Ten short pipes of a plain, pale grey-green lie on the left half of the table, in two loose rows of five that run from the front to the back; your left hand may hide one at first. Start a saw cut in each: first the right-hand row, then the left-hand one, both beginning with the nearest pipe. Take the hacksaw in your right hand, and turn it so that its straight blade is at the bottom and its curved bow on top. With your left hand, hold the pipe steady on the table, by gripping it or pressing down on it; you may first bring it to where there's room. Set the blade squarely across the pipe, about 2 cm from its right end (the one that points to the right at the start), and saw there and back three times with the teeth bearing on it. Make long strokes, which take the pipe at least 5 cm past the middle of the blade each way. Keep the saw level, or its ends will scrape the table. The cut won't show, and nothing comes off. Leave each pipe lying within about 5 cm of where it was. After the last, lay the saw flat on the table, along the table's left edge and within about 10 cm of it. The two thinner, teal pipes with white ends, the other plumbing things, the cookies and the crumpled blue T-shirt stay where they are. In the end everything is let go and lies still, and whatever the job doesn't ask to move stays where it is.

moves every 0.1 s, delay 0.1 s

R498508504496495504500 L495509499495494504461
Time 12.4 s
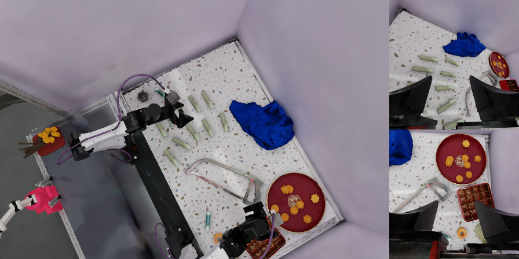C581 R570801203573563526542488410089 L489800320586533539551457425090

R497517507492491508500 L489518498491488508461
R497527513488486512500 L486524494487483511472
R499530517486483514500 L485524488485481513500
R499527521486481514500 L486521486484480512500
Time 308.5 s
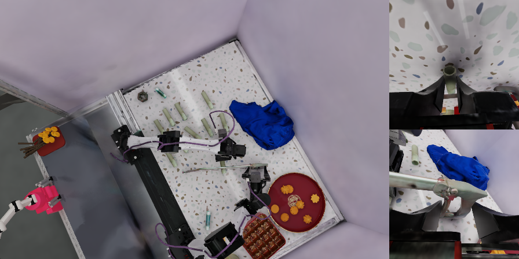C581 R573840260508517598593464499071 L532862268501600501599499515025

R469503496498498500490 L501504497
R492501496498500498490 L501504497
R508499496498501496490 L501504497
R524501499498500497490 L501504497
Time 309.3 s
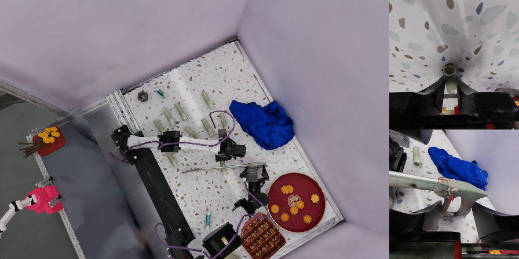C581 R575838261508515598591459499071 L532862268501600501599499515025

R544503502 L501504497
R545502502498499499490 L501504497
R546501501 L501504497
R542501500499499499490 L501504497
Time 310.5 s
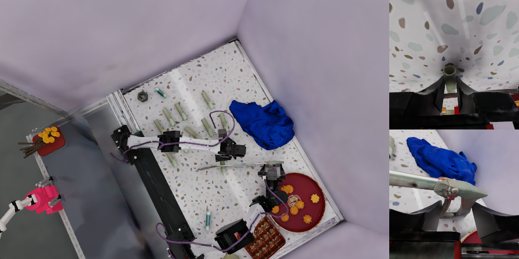C581 R592841263509516598593462498071 L532862268501600501599499515025

R451496498499498502490 L501504497
R456496494 L501504497
R455497493 L501504497
R453498494499499502490 L501504497
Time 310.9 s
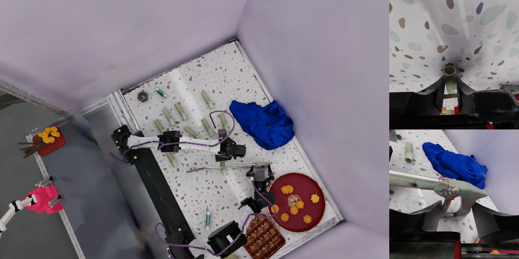C581 R578841261507517598593464499071 L532862268501600501599499515025

R454498495 L501504497
R460498496 L502504497
R469498497498498500490 L501504497
R481498497498499501490 L501501497
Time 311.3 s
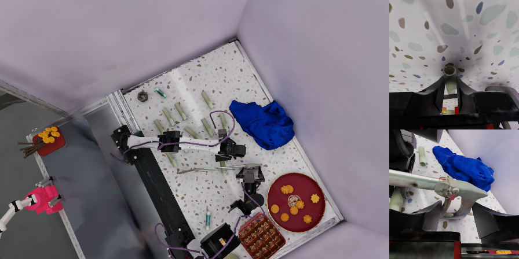C581 R567841260507517598593464499071 L532862268501600501599499514025

R490497496 L501498497
R492485496497499504490 L502493497
R492473496496499505490 L502489497
R492472497497499505490 L502489497
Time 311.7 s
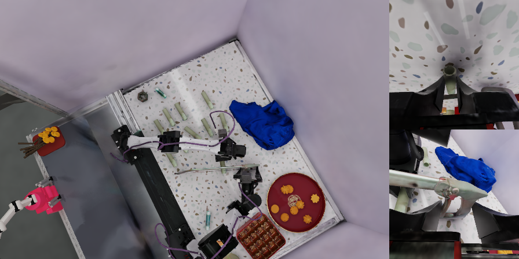C581 R564840259507519598593464500071 L532862268501600501599499514025

R496463500500499501490 L500487499
R500462503 L499485500
R501465504502499499490 L499484501
R501464504503499498490 L499483502
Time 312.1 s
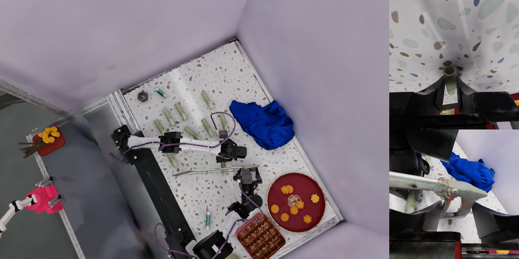C581 R563834258507521598594467501071 L533862267501600501599499514025

R501465504503499497490 L498483503
R501467504503499497490 L498482504
R502468504503499497490 L498482504
R501468504503499497490 L499482504
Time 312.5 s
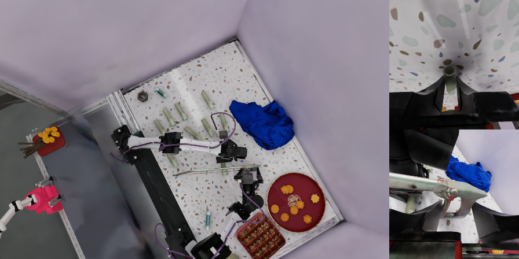C581 R563830258507520598594466500071 L533861266501600501599499514025

R501468504503499497490 L499482504
R501467504504499497490 L499481504
R501469504504499497490 L499482504
R501472503504499497490 L498484504
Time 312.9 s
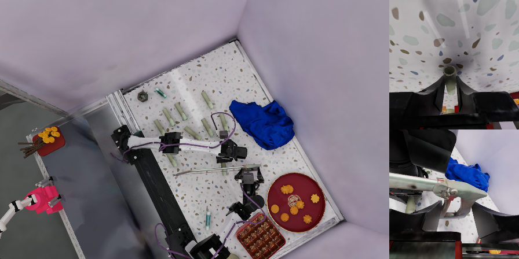C581 R564828258507519598594465500070 L533860266501600501599499514025

R500474503503499497490 L499484504
R500475503503499497490 L499485504
R500475503503499498490 L499484504
R500475503503499497490 L499486504
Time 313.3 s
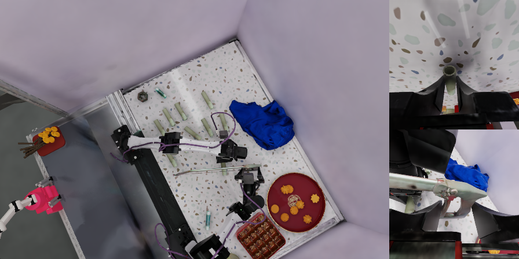C581 R564827258507519598594465500070 L533860266501600501599499514025

R500477503503499497490 L499489504
R500484502 L500491504
R499495501 L501492503
R499504500 L502492503
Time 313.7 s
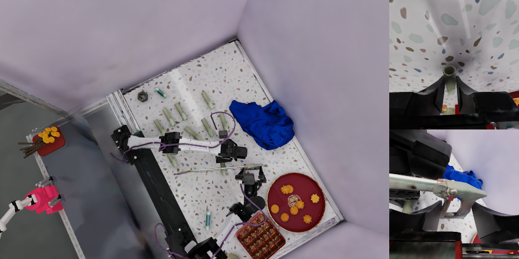C581 R564820259508515599592461499070 L532859266499600501599500514025

R498508500499500503490 L502492501
R498507500 L502493501
R499505500 L502493501
R499505500 L502493501
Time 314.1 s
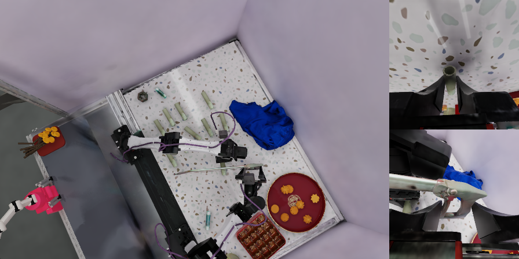C581 R564820259508516598592461499070 L532858266499600501599500514025

R499505500 L502494501
R499505500 L501497501
R499505500
R500505500 L500503501
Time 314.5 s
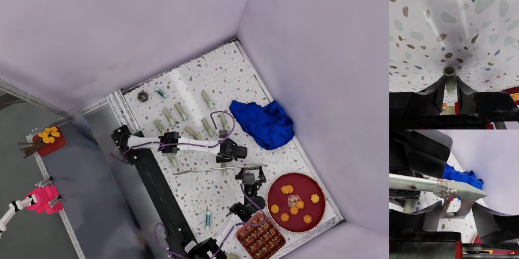C581 R564820259508516598593462499070 L533856266501600501599498514025

R500505500 L500504500
R500505500 L500504500
R500505500 L500503500
R500505500 L499504500
R500505500 L499504500
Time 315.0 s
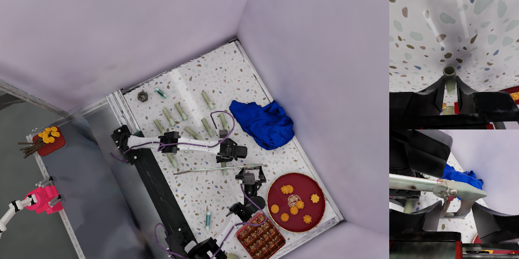C581 R564820259508516599593462499070 L533856266502600501599498514025

R500503499 L499503500
hold
hold
hold
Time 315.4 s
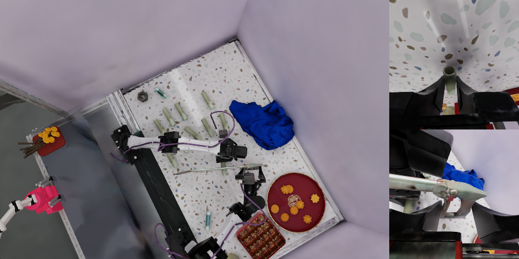C581 R564821259507516598593463499070 L533857266501600501599499514025

hold
L506493504501500493490
L511486507501501486490
L505474513502501484490
L505458518502501482490
L502455525502501484490
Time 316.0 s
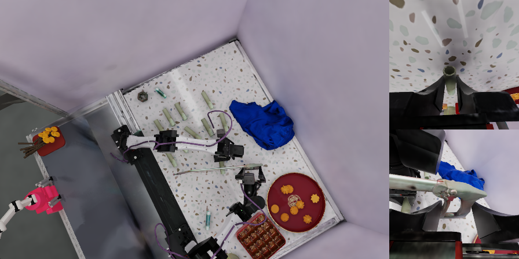C581 R564821259507516598593463499070 L530855268506600500599494515025

L496463531503500487490
L488481537503499494490
L482495540502498500490
L483502540502498502490
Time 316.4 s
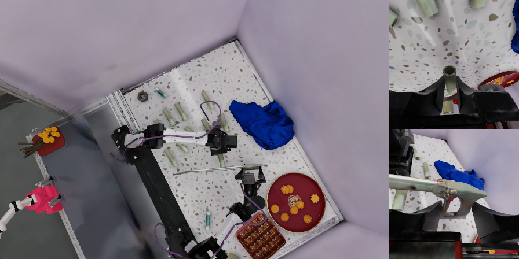C581 R564821259507516598593463499070 L527843277516599501597484519025

L482505540501498502490
L481504538501498502490
L481501536500498501490
L482499536500498501490
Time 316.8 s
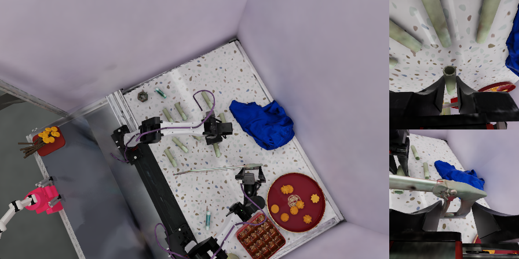C581 R564821259507516598593463499070 L521845290512599502596488526025

L482500535500499501490
L481501535500499502490
L480503535499499503490
L479503535499498503490
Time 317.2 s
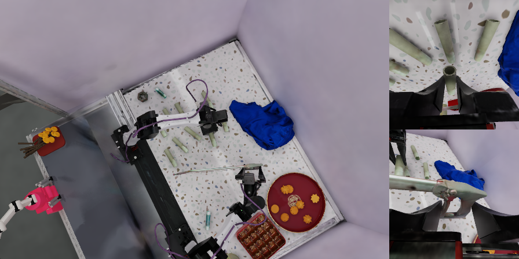C581 R564821259507516598593463499070 L515845303510600503594490532025

L478503535499498503490
L477503534499498503490
L477502533499499503490
L476502533499499504490
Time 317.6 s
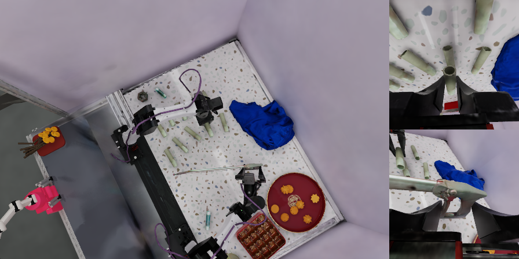C581 R564821259507516598593463499070 L510846316507600502592492539025

L475503532498499505490
L474503532498499505490
L474504532498499506490
L476505532498498505490
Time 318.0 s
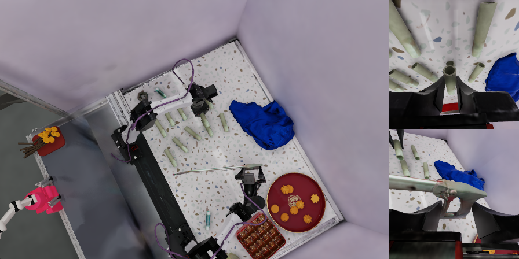C581 R564821259507516598593463499070 L503846328505600502589495545025

L477505533498498505490
L482508535498498504490
L485511536499498504490
L490522530499499504490
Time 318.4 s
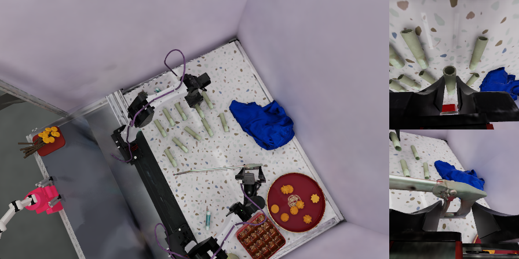C581 R564821259507516598593463499070 L497845339503600502585496552025

L493530521499501504490
L498528512499502503490
L500529507499503502490
L500530503499503502490
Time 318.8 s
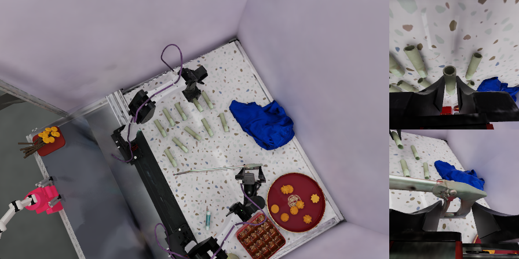C581 R564821259507516598593463499070 L495849346503600501583497555025

L498532500498503503490
L496532499498503504490
L496530499498503504490
L496528498498503504490
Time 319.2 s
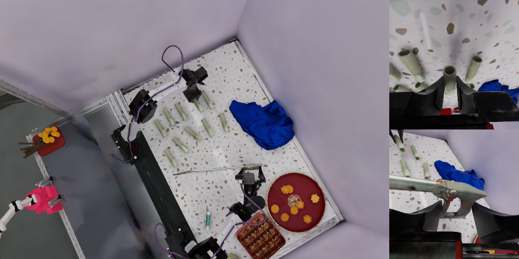C581 R564821259507516598593463499070 L495853347503600502584496555025

L496526498498503504490
L494526497497503504490
L493526496497503505490
L493525496497503505490
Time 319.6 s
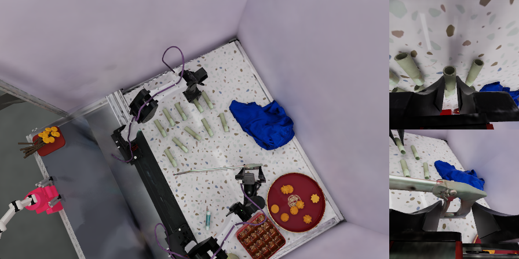C581 R564821259507516598593463499070 L495855347503600502584497555025

L494522496497503505490
L494520497497503504490
L494519497497503504490
L494519497497503504490
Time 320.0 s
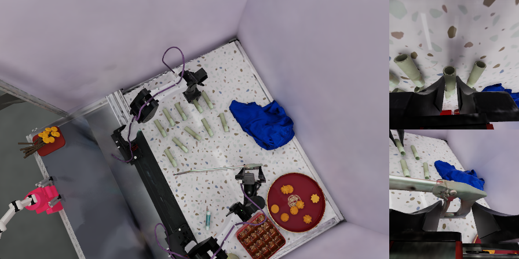C581 R564821259507516598593463499070 L495857346502600501584497555025

L494519497497503504490
L495517496498502504490
L496511497499502503490
L499503499
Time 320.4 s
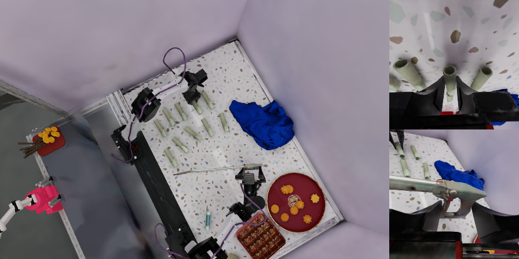C581 R564821259507516598593463499070 L493861345499600499585501553025

L501498501
L501498501
L501498501
L501498501
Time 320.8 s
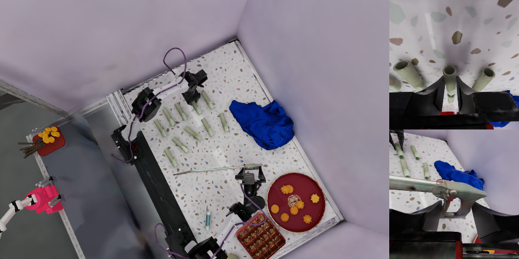C581 R564821259507516598593463499070 L493862345499600498585502553025

L501498502
L500498502
L500498502
L500498502
L500498502
L500498502
L500498502
L500498502
L500499502
L500499502
L501498501
L501498500
L502498499
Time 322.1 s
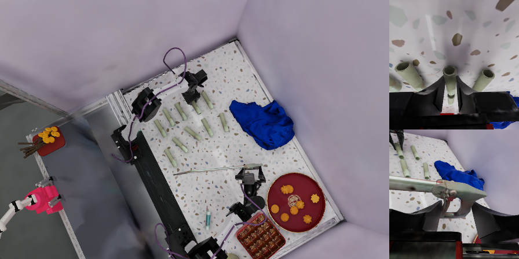C581 R564821259507516598593463499070 L492862346498600500585502553025

L502498500
L502498499499499499534
L502498499499499499534
L501499498499500499531
L500500498
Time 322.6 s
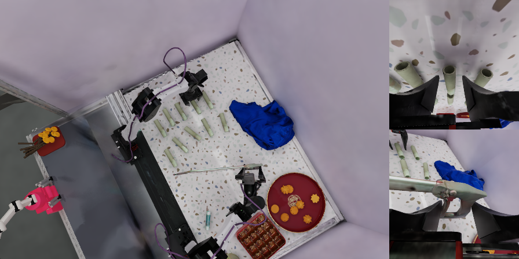C581 R564821259507516598593463499070 L493861346498600500585502553057

L500500498
L500500498
L501500497
L497492495497500501500
L493484492496500503500
L495472494496500503500
L501463496497500502500
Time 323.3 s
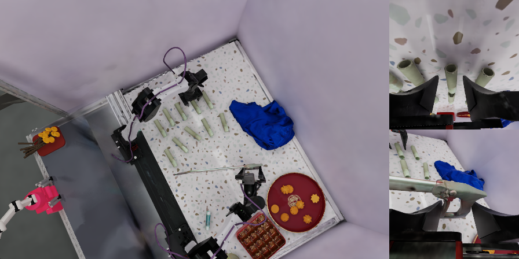C581 R564821259507516598593463499070 L492860345497600498585504553058

L514468503
L523479506499501501500
L529495508498502502500
L529510505497503504500
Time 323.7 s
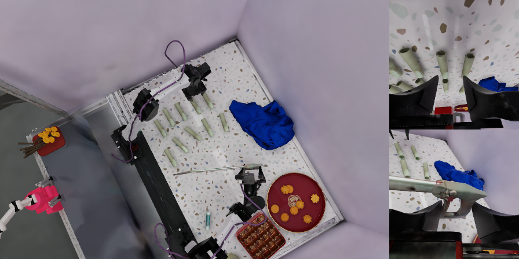C581 R564821259507516598593463499070 L499847350502600502585498552058

L527520503497502504500
L523521502498502502500
L516518500
L511518500499501501500
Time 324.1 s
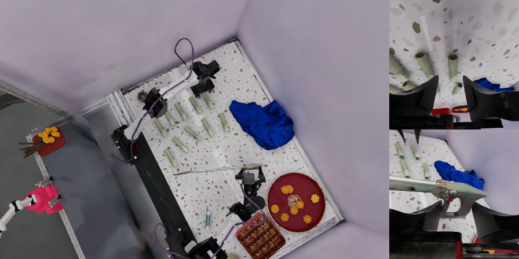C581 R564821259507516598593463499070 L508851354502600502586498550058

L508519499500500500500
L506521497
L505522496
L505519496
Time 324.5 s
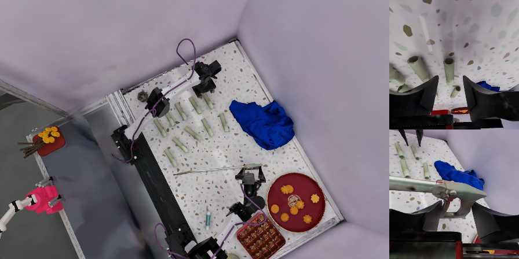C581 R564821259507516598593463499070 L510854355502600502586497550058

L504519495
L503516495499500501500
L502513495
L501512494499500501500
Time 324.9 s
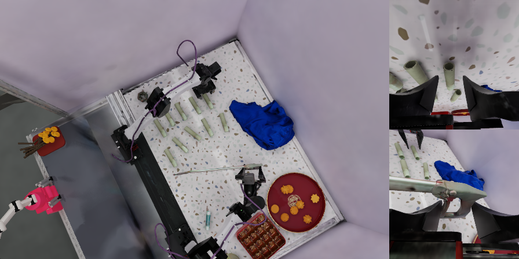C581 R564821259507516598593463499070 L510858355501600501586498550058

L500513493
L501510493
L502507494
L503505495
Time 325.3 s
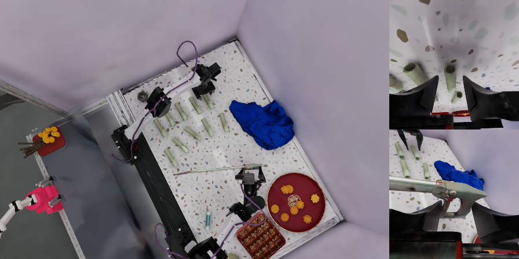C581 R564821259507516598593463499070 L509860355500600501586499550058

L503504495
L502504495
L502504495
L502503495
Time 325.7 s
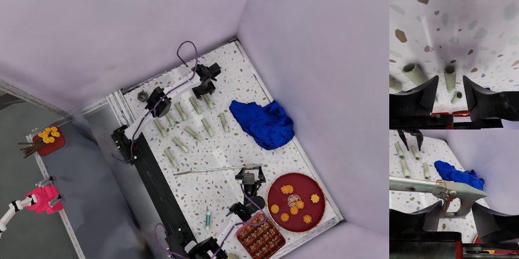C581 R564821259507516598593463499070 L510861354500600501587499550058

L502501497
L502499499
hold
hold
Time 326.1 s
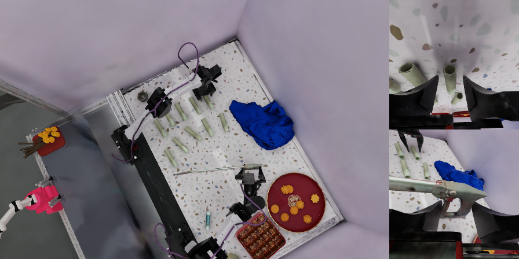C581 R564821259507516598593463499070 L510862353500600500587500550058

L499498501
L499498501
L499498501
L499498501
L499498501
L499498501
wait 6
L500499500499501501460
L500499500499501501460
L500498500500501500460
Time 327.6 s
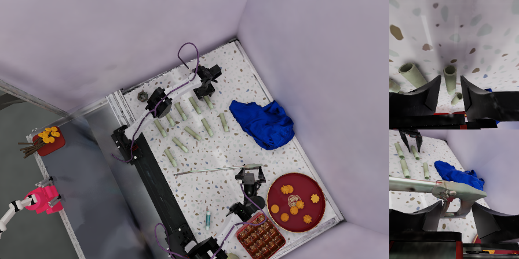C581 R564821259507516598593463499070 L510862353500600500587500550036

L501501500500500500475
L500503500500501500476
L500503500500501500476
L495495497498500503490
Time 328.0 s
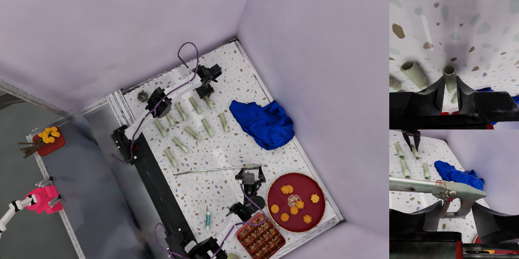C581 R564821259507516598593463499070 L510861353500600500587500550025

L490486493496500505490
L494473493497500503490
L498467494499500502490
L505472486500502499490
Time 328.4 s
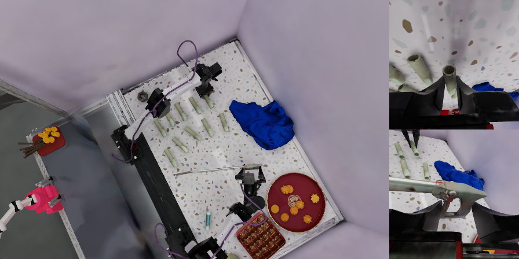C581 R564821259507516598593463499070 L510854353500600500587499550025

L511480479501503497490
L513494465500504498490
L516493456501505496490
L520487455503505493490
